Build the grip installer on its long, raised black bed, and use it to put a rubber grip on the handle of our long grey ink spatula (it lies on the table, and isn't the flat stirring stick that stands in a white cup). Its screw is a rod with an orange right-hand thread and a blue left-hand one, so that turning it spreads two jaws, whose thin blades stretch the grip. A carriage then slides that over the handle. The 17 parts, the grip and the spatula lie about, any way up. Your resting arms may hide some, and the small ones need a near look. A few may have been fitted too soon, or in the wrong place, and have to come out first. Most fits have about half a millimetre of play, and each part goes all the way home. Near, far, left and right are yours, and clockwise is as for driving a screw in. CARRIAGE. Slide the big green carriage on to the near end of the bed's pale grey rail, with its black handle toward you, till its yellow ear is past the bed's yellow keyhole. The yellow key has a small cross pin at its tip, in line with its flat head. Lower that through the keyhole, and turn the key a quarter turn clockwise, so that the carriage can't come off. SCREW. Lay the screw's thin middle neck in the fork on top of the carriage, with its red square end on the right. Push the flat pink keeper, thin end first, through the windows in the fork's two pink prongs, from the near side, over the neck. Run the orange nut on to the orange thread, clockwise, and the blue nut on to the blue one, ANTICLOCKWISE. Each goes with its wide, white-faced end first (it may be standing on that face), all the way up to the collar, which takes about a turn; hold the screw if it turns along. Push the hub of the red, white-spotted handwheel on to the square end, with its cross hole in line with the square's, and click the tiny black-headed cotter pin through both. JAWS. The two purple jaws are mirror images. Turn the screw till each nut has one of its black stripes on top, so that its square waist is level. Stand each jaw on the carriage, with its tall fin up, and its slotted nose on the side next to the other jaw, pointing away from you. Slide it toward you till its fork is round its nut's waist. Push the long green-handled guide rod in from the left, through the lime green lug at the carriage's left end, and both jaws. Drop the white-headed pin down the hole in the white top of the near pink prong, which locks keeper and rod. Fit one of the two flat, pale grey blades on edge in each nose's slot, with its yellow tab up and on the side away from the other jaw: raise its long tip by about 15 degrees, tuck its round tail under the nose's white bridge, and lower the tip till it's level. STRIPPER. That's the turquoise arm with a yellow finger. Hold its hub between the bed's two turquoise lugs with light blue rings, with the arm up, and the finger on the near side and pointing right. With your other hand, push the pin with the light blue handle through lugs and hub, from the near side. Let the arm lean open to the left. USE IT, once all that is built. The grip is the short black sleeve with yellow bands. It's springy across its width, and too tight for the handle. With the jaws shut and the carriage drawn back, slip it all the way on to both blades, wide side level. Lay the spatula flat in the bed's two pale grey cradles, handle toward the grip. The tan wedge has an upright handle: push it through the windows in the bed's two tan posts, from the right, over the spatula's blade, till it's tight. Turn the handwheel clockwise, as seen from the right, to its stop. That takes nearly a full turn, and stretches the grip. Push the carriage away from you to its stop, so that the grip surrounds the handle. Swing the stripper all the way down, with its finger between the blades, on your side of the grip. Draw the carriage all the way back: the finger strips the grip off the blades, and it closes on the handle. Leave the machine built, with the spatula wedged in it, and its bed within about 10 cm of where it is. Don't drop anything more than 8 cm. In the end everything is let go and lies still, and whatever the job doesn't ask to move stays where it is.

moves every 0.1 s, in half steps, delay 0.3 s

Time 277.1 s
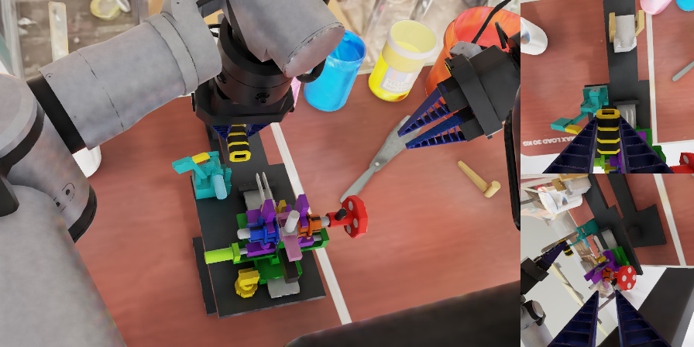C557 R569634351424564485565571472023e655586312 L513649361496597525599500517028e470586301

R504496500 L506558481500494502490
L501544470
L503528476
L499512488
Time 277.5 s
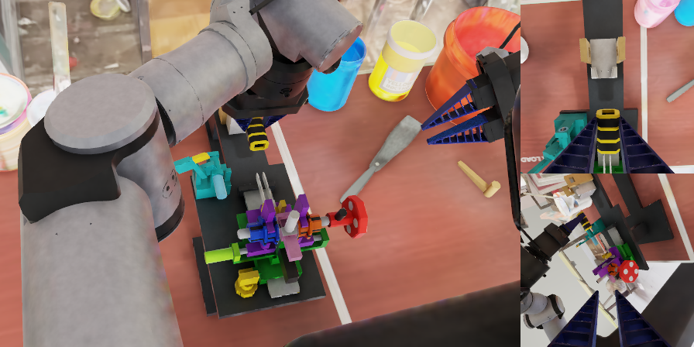C557 R574632352419557487557574466023e659587308 L520662372494597526598500522028e485590305

L499506494
hold
hold
hold
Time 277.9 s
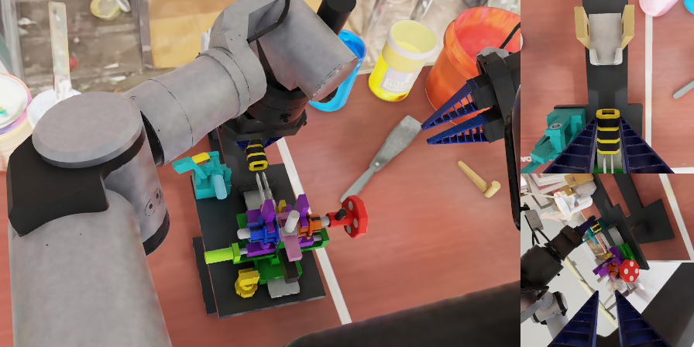C557 R574632352419556487557574466023e659587307 L520667368494597525598500522028e482593304

hold
L499502494
L501502490500498500490
L501502488
L502502486
L501502488
L501502490
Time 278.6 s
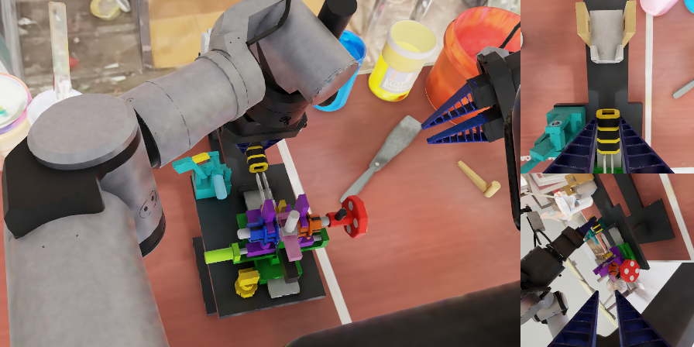C557 R574632352418556487557575466023e659587307 L520667367494597525597500523028e481593303

L501500492
L501500490
L501500490
L499502490
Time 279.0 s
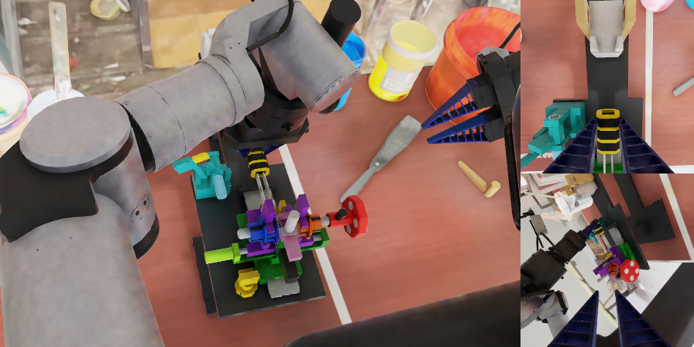C557 R574632352418556487557575466023e659587307 L521667365494597525597500523028e480594303

L502502484
L504502478
L507500475
L505500474
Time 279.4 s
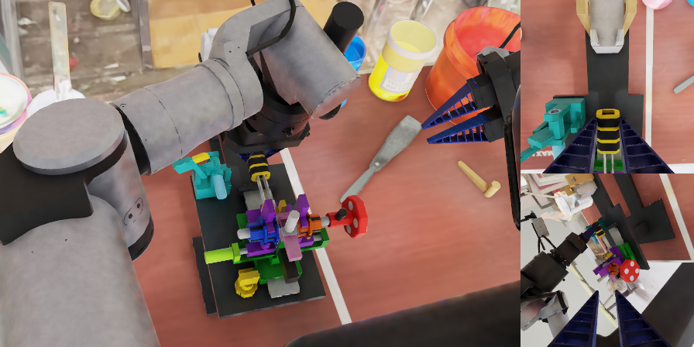C557 R574632352418556487557575466023e659587307 L521667363494597525597500523028e479594302

L505500474
L505502476
L504502484
L501502488
